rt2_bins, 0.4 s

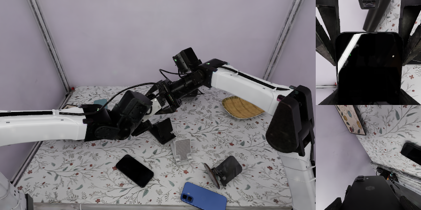R 343 38 235, -6 83 -55, -47 -52 -72, 72. L 315 83 222, 87 -14 -47, -47 -51 -72, 72. Camera -172 1 668, 76 3 -65, 3 -100 -1

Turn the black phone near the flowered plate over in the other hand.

0 127 128 128 130 128 128 171 128 128 127 129 129 128 0
